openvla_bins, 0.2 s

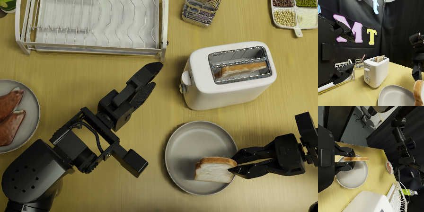R 183 150 799, -86 27 43, 4 -81 59, 12. L 0 -75 726, 67 -62 41, -19 40 90, 85. Camera 927, 7 -27 -96

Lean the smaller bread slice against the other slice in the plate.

128 128 128 128 128 128 27 139 127 130 143 116 150 221
